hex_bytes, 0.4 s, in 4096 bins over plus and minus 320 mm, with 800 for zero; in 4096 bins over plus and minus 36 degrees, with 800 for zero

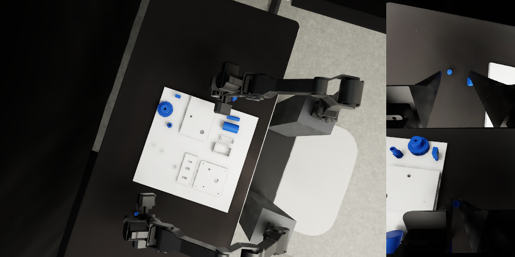R 81 1152 191, -52 85 10, 19 0 98, 9. L -206 1135 -271, -52 85 8, 10 -3 99, 57. Camera 1196, 0 100 4, 100 0 0

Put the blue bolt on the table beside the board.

7EB7FC832800800800FE480080080080080080055C
